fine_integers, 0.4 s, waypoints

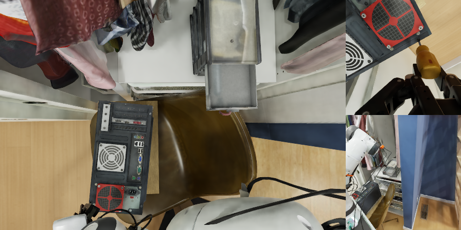R 62 403 -5, 7 25 -97, -96 27 0, 26. Camera 372 317 731, 5 -7 -100, 37 -93 8
6181,40266,-497,-17734,23284,2305,2634

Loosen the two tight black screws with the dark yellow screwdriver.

6070,40083,-736,-18412,22780,2424,0
